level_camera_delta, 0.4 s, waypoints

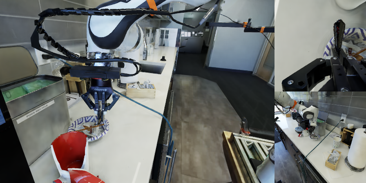R -114 291 423, 1 97 -25, -100 2 3, 9. Camera 387, 2 40 92, 100 -5 0

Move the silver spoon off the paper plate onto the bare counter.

R558512513505501501491
